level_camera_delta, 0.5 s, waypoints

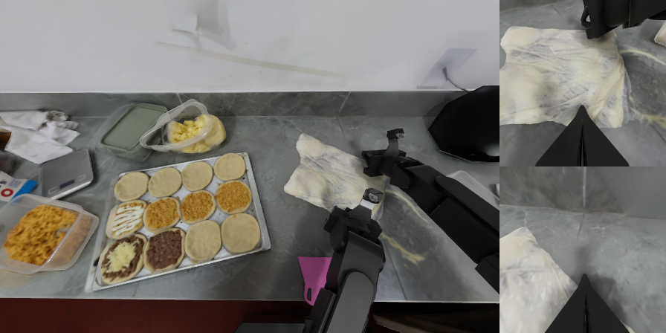R 379 474 354, -15 53 84, 99 1 17, 0. L 258 474 155, 38 66 65, 87 -1 -49, 0. Camera 493, -1 84 54, 100 1 0

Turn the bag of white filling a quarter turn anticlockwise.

R481465499499496499500 L501463504498500501500
